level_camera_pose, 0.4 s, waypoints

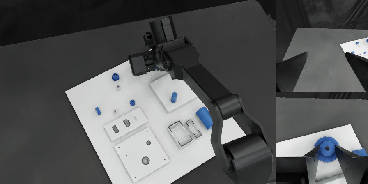R 52 729 472, -15 82 56, 97 0 26, 31. L -327 468 118, -19 63 75, 97 0 25, 86. Camera 759, -1 90 44, 100 1 0
R513682368485582556597500526031 L418617280481563575597500525086

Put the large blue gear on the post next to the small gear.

R511676366485582555597500526027 L418617280481563575597499525086
